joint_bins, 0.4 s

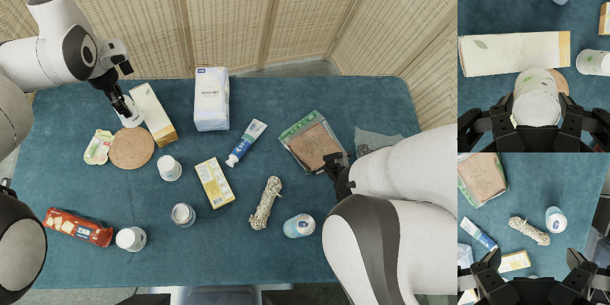R joints 2 -44 -6 -157 3 117 35, 332 -251 312, 7 12 -99, -99 -10 -8, 85. L joints 5 29 -3 -96 -7 116 25, 634 250 164, -16 -13 -98, -89 -41 20, 58. Camera 230 -35 876, 33 -2 -94, -3 -100 2

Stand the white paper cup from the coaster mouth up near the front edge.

148 122 91 113 149 152 69 255 143 101 111 83 84 150 164 171
